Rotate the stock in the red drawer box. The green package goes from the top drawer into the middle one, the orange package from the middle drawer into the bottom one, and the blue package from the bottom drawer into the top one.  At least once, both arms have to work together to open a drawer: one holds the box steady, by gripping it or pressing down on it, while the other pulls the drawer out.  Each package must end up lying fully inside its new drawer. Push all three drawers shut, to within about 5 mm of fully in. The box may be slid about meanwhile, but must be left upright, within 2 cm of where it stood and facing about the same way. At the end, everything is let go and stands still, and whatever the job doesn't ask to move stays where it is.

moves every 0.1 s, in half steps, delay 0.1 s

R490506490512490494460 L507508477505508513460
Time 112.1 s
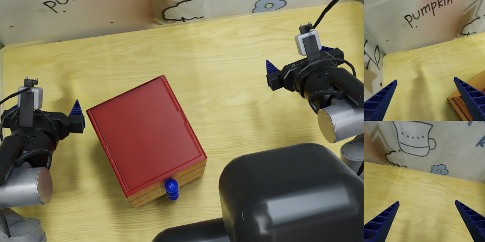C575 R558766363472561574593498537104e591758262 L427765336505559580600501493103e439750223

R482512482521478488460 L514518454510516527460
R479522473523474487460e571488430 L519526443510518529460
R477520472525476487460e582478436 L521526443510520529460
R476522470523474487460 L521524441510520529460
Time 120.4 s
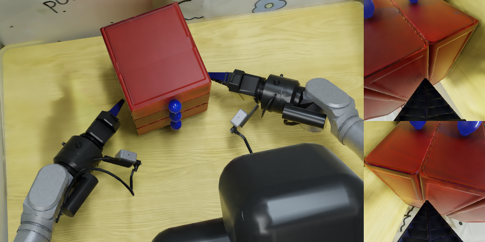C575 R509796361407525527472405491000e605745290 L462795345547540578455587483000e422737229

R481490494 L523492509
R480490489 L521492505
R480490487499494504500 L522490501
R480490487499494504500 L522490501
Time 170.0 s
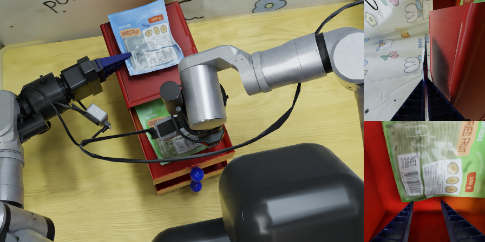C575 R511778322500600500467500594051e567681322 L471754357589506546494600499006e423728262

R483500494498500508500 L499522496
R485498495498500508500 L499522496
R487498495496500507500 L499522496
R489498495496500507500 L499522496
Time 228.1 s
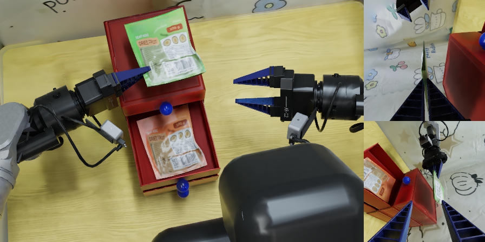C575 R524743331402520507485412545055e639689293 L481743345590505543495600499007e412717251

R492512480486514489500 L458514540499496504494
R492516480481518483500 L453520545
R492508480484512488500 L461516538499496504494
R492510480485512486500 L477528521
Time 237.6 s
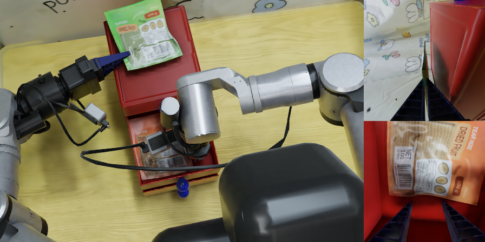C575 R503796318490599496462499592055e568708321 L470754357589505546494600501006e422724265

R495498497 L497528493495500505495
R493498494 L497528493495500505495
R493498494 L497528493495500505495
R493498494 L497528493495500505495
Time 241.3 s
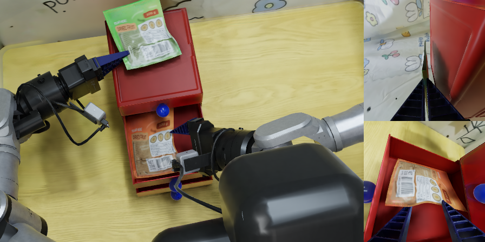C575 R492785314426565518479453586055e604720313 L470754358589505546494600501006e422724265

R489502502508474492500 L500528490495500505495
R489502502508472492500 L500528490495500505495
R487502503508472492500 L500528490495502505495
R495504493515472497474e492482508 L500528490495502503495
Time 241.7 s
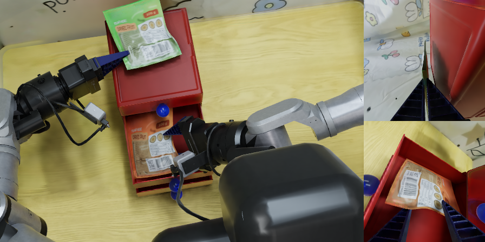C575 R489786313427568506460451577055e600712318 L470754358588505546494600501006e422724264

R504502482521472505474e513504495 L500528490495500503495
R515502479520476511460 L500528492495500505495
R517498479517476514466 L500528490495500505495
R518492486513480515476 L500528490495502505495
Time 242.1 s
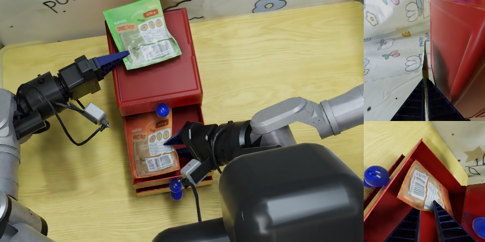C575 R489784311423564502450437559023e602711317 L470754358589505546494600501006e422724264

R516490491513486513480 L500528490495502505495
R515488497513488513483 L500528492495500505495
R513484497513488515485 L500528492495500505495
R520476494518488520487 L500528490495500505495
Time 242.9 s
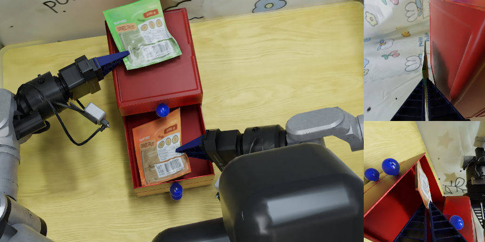C575 R495777307410544496458416534008e619716306 L470754358589505546494600501006e422724264

L500528492495500505495
L500528492495500505495
L500528492495500505495
L500528492495500505495
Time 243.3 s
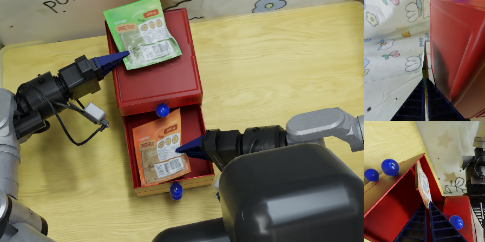C575 R495776307410543497458416534008e619717306 L470754358589505546494600501006e422724265

L500528492495500505495
L500528490495500505495
R509480498495500513493 L500528492495500505495
R517460496490500524493 L500528492495500505495
R529456482501496525493 L500528490495502505495
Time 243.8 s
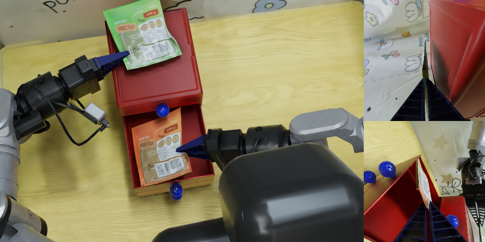C575 R495773307407537495463414535008e622717303 L470754358589505546494600501006e422724264

R530452466512492521493 L500528490495502505495
R545458463516488512493 L500528492495500505495
R558466472519486506493 L500528492495500503495
R545478483516490504493 L500528492495500503495
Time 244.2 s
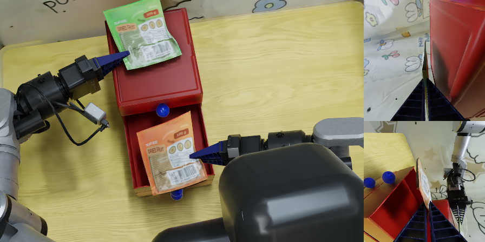C575 R504764301404527491472407525008e632717293 L470754358589505546494600501006e422724264

R548488496509492498493 L500528492495500505495
R561492510508492494493 L500528492495500505495
R567496519508494492493 L500528490495500505495
R567496519508494494493 L500528492495500505495
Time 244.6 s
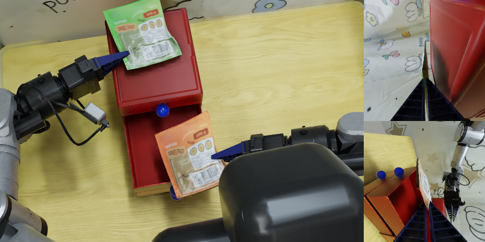C575 R515762301405530487469406516008e638707289 L470754358589505546494600501006e422724264

R570498518508494494493 L500528492495502505495
R569498520508496492493 L500528490495502505495
R569496520508496492493 L500528492495500505495
R569496520506494493493 L500528492495500505495
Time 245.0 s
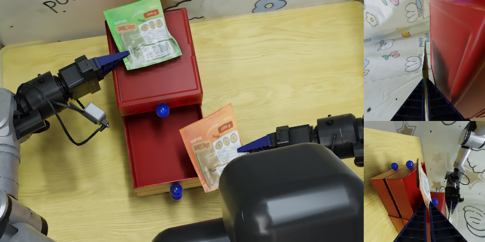C575 R529761304408535485463407509008e643696286 L470754358589505546493600501006e422724265

R564498518506494493493 L500528492495500503495
R540500513505498495493 L500528492495500503495
R532500513 L500528492495500505495
R530500513500498500493 L500528492495500505495
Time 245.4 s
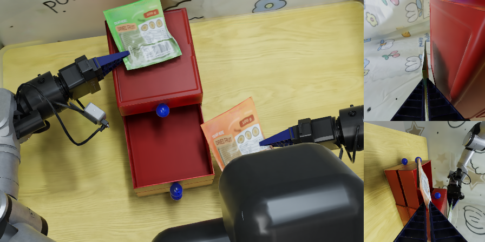C575 R540760307410539484459409504008e644689284 L470754358589505546494600501006e422724265

R531504519 L500528492495500505495
R523502515 L500528492495500505495
R520502513500500498493 L500528492495500505495
R516500510 L500528492495500505495
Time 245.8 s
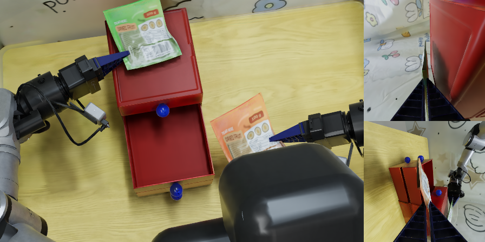C575 R545761310410540483459409503008e644688283 L470754358589505546494600501006e422724264

R513500507 L500528492495500503495
R513500507 L500528492495500503495
R511500507502500500493 L500528492495500505495
R511500507 L500528492495500505495
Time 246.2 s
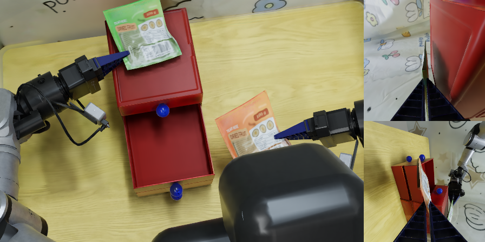C575 R547761311410541483458409503008e644687283 L470754358589505546494600501006e422724264

R511500507 L500528490495500505495
R507500504 L500528490495500505495
L500528492495502505495
L500528492495502503495
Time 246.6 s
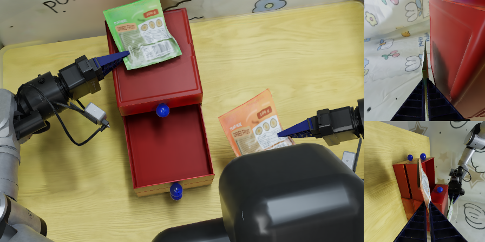C575 R549761312410541483458409502008e645687283 L470754358588505546493600501006e422724264

L500528492495500505495
L500528492495500505495
L500528492495500505495
L500528492495500503495
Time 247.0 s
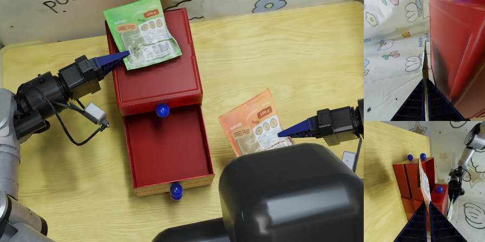C575 R549761312410541483458409502008e645686283 L470754358589505546494600501006e422724264

L500528492495500505495
L500498492493500505495
L500468490495500505495
L506456464498504502495
L510454445
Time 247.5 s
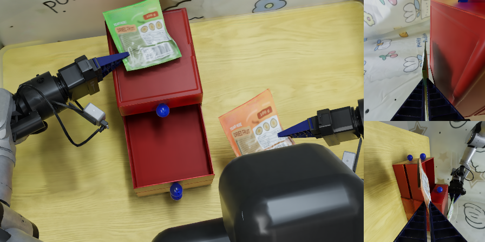C575 R549761312410540483459409502008e645686283 L470751356588509546491600498006e418721261

L511466433500504500495
L509476451
L511486449498506500495
L514492436496506501495
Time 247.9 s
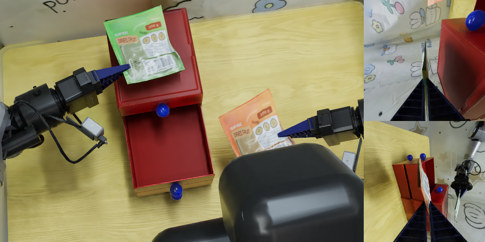C575 R549761312410540483459409502007e645686283 L472745345590508544492600498006e412716250

L514490427496506501495
L512494447
L512500447498504502495
L512502437495506503495
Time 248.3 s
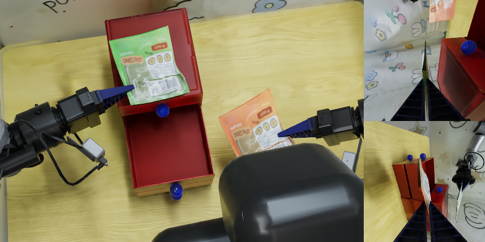C575 R549761312410540483459409502007e645686283 L474744334591509541491600497006e408712242

L515502425493506503495
L512502447
L514504446496504501495
L514502436496506501495
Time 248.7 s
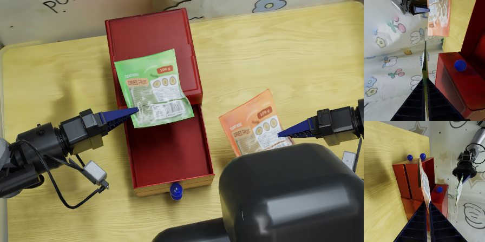C575 R549761312410540483459409502007e645686283 L477744321592512537489599494006e406706234

L517502426494508501495
L512502447496506501495
L512502445496504501495
L514502436494506501495
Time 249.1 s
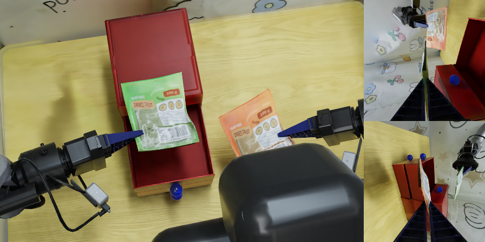C575 R549761312410540483459409502007e645686283 L480744309593514534488599492006e405700228

L517504424491506502495
L512502447496504501495
L512524454491504502495
L513542452487504503495
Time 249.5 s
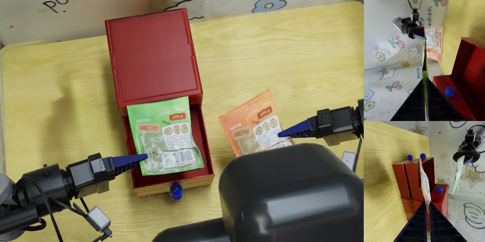C575 R549761312410540483459409502007e645686283 L482746298594516530487598488006e405693224

L514550448485504505495
L509558479483500504495
L505566505481496504495
L503568521481494504495
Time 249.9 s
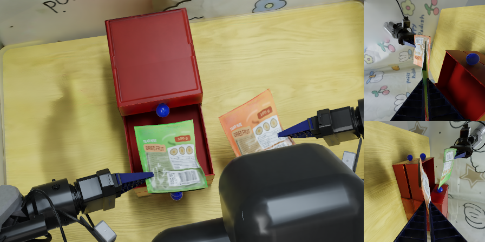C575 R549761312410540483459409502007e645686283 L484756291594522527484596477006e405696223

L504562536477490503495
L507554549473486502495
L505530534481490502495
L504524530490494506495
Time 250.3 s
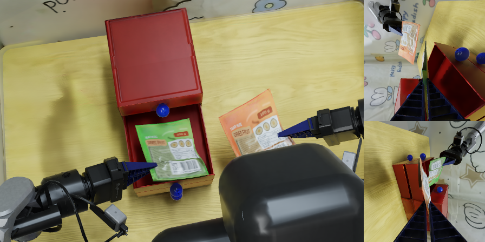C575 R549761312410540483459409502007e645686283 L485768299591529530485591461006e406705227

L502532537489492512495
L501534543494492517495
L499532539500494520495
L503522523490492516514
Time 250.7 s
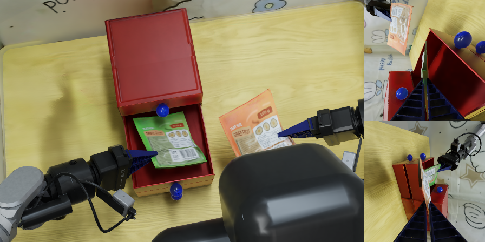C575 R549761312410540483459409502007e645686283 L485774307586539533478586455006e406705232

L506514512478488514510
L505514505472488514520
L507510506474488515514
L503510507476486515515
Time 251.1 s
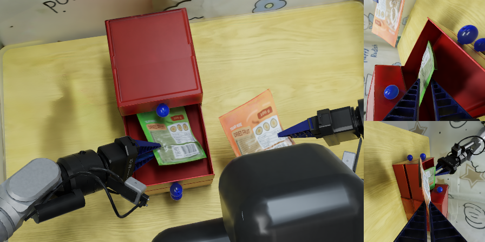C575 R549761312410540483459409502007e645686283 L486778310579551534475577441021e405701237

L501510506478486514508
L501512506480486514511
L499512506480486514508
L499510506481486512511
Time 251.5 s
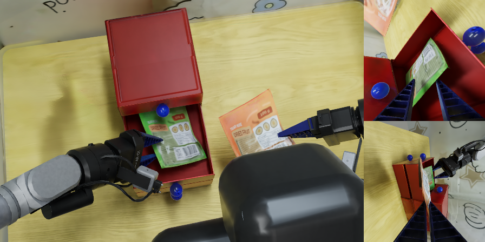C575 R549761312410540483459409502007e645686283 L486781311568565532476561425040e407690249

L501512506481486512508
L490516506477486511507
L491512502489488514500
L487516503490482518500
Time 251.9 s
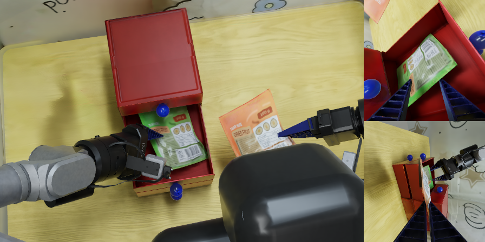C575 R549761312410540483459409502007e645686283 L485783313561574528481548414051e411681261

L488522499483474523500
L480526508477464528500e496544501
L480520518485468523500e494542499
L477510521489470520500e498534502
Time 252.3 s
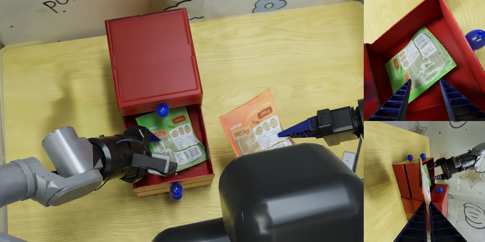C575 R549761312410540483459409502007e645686283 L483787311550583524486536408052e411683262

L482504508491482514500
L484508496491488512500
L492504498494494507500
L495502497495496505500
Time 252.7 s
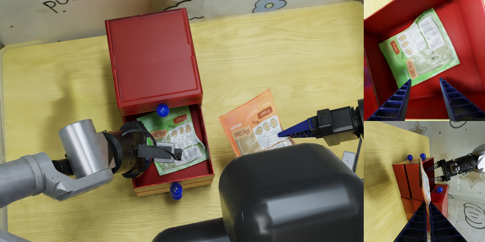C575 R549761312410540483459409502007e645686283 L480789313538589525495529404052e412687263

L488504497494492509500
L486506499493490511500
L488504499494492509500
L490502500494494507500
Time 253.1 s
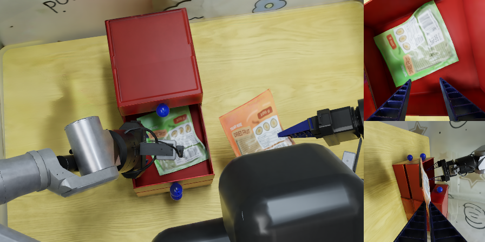C575 R549761312410540483459409502007e645686283 L478790312531592522499524403052e413687265

L494502501
hold
hold
hold
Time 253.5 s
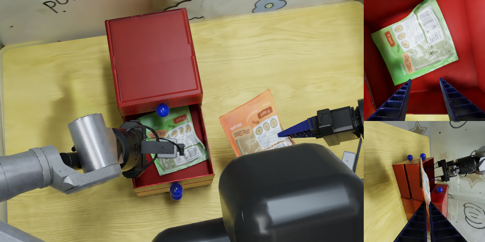C575 R549761312410540483459409502007e645686283 L477790312529593521500522403052e413687266

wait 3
L495470495497512495488
L490442490492526490488
L489438495501530486492
L493450494508530483500
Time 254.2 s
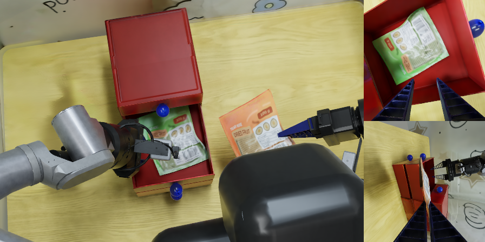C575 R549761312410540483459409502007e645686283 L476783310536592514488519403041e412682263

L495458485510530482500
L495462485510530482500
L499472475512532484490
L503480470513532487490
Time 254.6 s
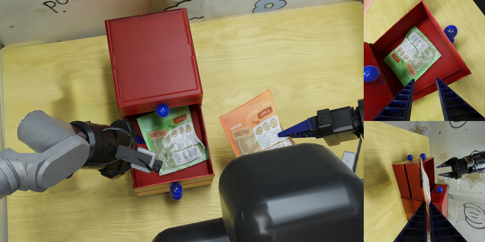C575 R549761312410540483459409502007e645686283 L476775307548587510470527409040e409679254

L509492459515532489494
L513500452517532489500
L516504446517532489500
L516504446517530489500
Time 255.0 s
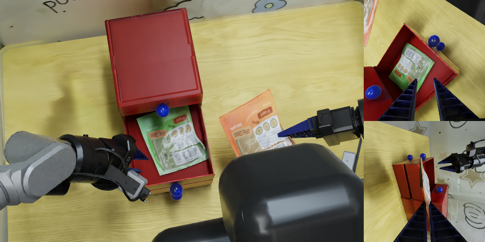C575 R549761312410540483459409502007e645686283 L478773298559581506449542425031e407679246

L516504448519530490500
L516506448519532490500
L516514454521530490500
L515520460523526489500
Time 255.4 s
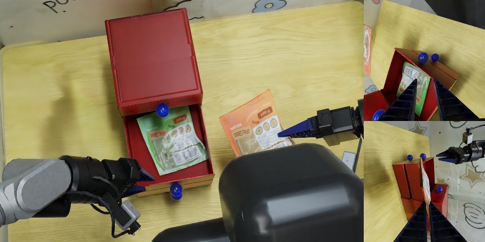C575 R549761312410540483459409502007e645686283 L481774289564576503438554443031e406679241

L511530470527520490500
L509538479531516491500
L508546490533510489500
L507552495534506487500
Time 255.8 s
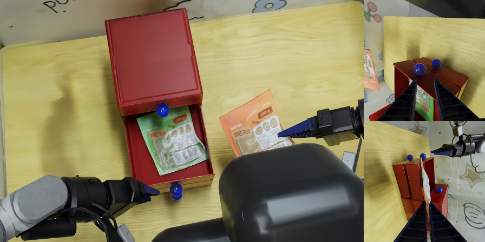C575 R549761312410540483459409502007e645686283 L484779283571571506435568468031e405683238

L500550516529504490500
L494544536525504491500
L487524557515500497500
L483508568506494501500
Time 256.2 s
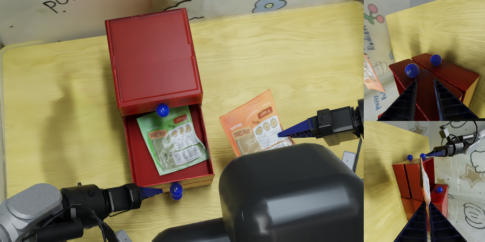C575 R549761312410540483459409502007e645686283 L485789287577561518440579488031e404695237

L487498569
L487498569504496501500
L486500573506494501500
L483500576506494501500
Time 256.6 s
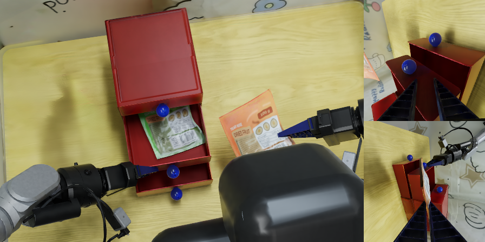C575 R549761312410540483459409502007e645686283 L482790300576561522440579488031e405699242

L489500551504496501500
L488498553506496501500
L486500564506494501500
L484498572506492501500
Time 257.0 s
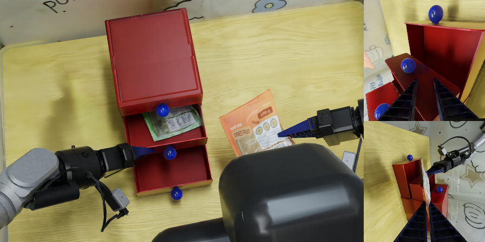C575 R549761312410540483459409502007e645686283 L480790312575561526440579488031e407702246

L488498553504494501500
L491498541
L492498537502498500500
L492498537
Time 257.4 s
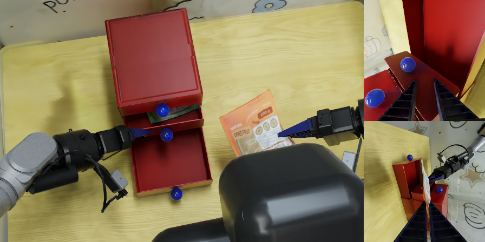C575 R549761312410540483459409502007e645686283 L478790322574560530440579488031e408705250

L493500529504498501500
L494500525
L496498518
L496498516
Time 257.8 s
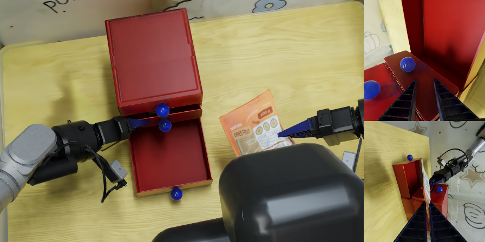C575 R549761312410540483459409502007e645686283 L477790327573560531440579489031e409707252

L497498514
L496498516
L496498516
L497498514
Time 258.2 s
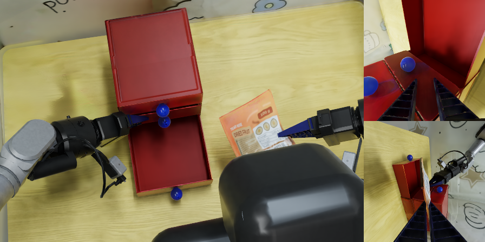C575 R549761312410540483459409502007e645686283 L476790330573560531440579489031e410707254

L498500508
L498498508
L497498505
L497498505
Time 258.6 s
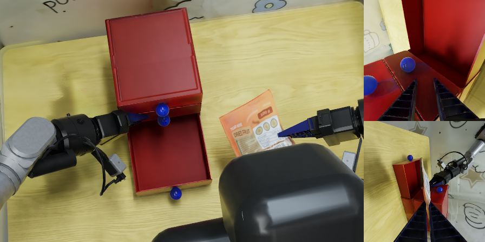C575 R549761312410540483459409502007e645687283 L476790330573560531440579489031e410708254

L499498504
L499498504
L499498504
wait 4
R473512494498502502494 L496496491502500492500
R446524486495504503494 L494494480504502482500
R431528476494504507494 L490498471503502478500
R460516485 L495502478499500487500
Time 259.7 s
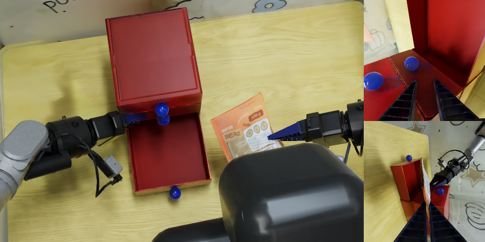C575 R542764311409539485460409505007e644691284 L475788329578553532446584492031e410710252

R460516485497502503494 L478498481497500493521
R446524484495504503494 L463490475499502494521
R431526476494504507494 L445492471499500496513
R460516487 L468498480
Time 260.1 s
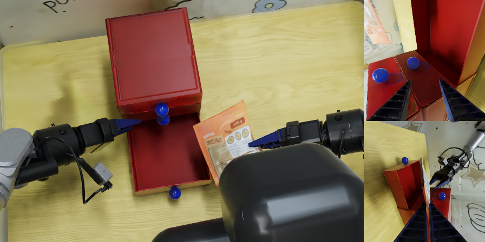C575 R534768308408536486462408508007e642699286 L471786326581549532451587492050e410712249

R460516487497504503494 L465496482498498502500
R446526484495506503494 L451492479
R432528474492504506494 L436490475495500503500
R460516485 L461496483
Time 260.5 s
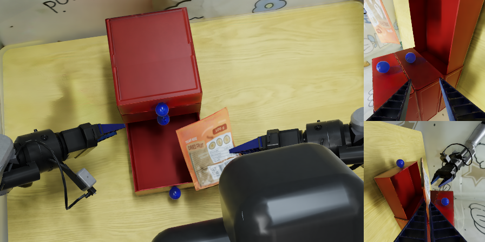C575 R522773305406533489466407513007e639709288 L461784322581549532451587491051e408709245

R462518487497502503494 L461494483
R448526486497504503494 L452492477498500502500
R433528479495506505494 L435492477497498505500
R462518487 L463494483
